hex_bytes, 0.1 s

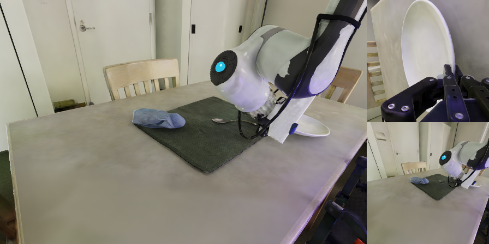R 315 283 537, 69 58 43, -51 81 -29, 7. Camera 322, 2 47 88, 100 -4 0

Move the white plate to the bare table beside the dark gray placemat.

8027F27F9800800800FFF
